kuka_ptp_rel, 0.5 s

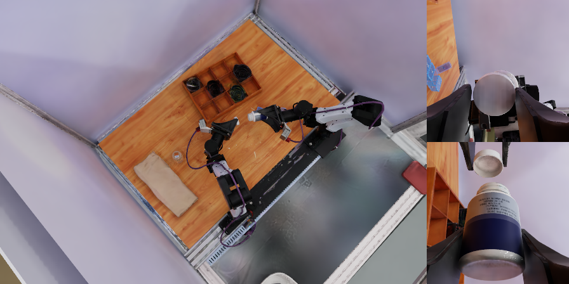R joints 34 68 11 57 -27 -85, 263 -76 189, 49 87 0, 8 -5 100, 49. L joints -19 102 38 63 49 -89, 324 33 182, 38 -92 -1, 2 -1 100, 38. Camera 90 399 1467, 17 -17 -97, -68 -73 1

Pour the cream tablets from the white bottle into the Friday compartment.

R: PTP_REL {A1 21.94, A2 -19.98, A3 -2.48, A4 -24.24, A5 41.17, A6 5.92}
R: GRIP(36.0)
L: PTP_REL {A1 -0.27, A2 0.26, A3 0.12, A4 0.10, A5 0.41, A6 -0.01}
L: GRIP(25.9)
